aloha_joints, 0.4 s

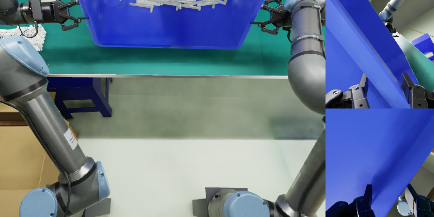R joints -108 -137 -58 -131 166 -1, 699 -397 934, 11 98 -14, -84 2 -55, 49. L joints -62 -137 -59 -162 22 211, 700 249 938, 10 -99 -1, -83 -8 -54, 49. Camera 20 -44 1694, 36 -1 -93, 1 -100 2
[-1.077, -2.388, -1.034, -2.835, 0.386, 3.678, 0.56, -1.879, -2.389, -1.005, -2.285, 2.905, -0.013, 0.56]

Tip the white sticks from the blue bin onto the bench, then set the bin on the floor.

[-1.094, -2.452, -0.913, -2.880, 0.359, 3.694, 0.28, -1.868, -2.448, -0.903, -2.289, 2.926, 0.000, 0.27]
